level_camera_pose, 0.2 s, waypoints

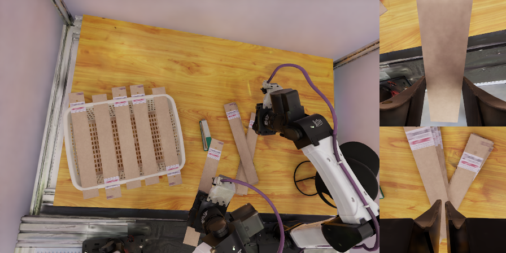R 374 701 106, -2 95 31, 100 -1 10, 4. L 157 674 -174, 1 98 19, 95 5 -31, 43. Camera 827, 19 97 14, 98 -19 0
R593675277498595531600499510004 L539668206501598519595505469043

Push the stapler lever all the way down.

R588674273497594534600500510004 L545673204495597522598509483000
